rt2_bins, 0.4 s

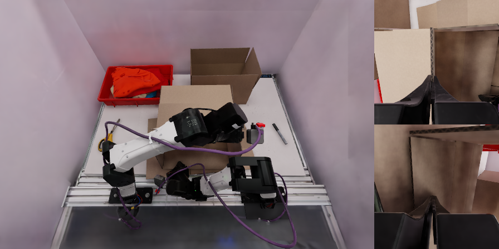R 144 86 23, 74 47 -48, 54 2 84, 0. L 181 -98 313, 44 -56 -70, -85 -1 -53, 2. Camera -122 25 855, 51 2 -86, 0 -100 -2

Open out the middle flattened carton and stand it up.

0 128 128 128 129 128 128 255 127 127 130 125 128 127 138
